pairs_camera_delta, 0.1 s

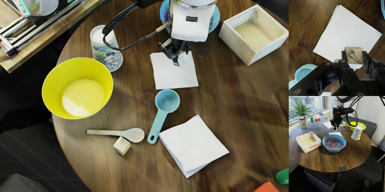R 89 -108 650, -1 39 92, 81 -54 24, 30. Camera 615, 0 -45 -89

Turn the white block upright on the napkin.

position x=-8 y=-6 z=-9 rotation rx=-2.0 ry=-0.3 rz=-0.3 grip=-30
